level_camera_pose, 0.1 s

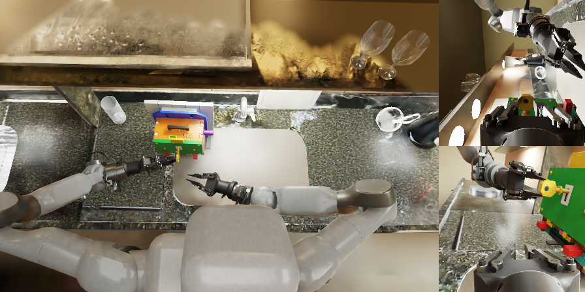R -102 1137 270, -91 26 32, 28 -17 94, 18. L -148 1039 315, 98 -2 21, 2 100 -1, 27. Camera 1217, 1 94 33, 100 -1 0
R475784317409526532528483594018 L463760329598498521502600499027

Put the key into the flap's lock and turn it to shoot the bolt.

R475784317409526532528483594019 L463760330598498521502600499015
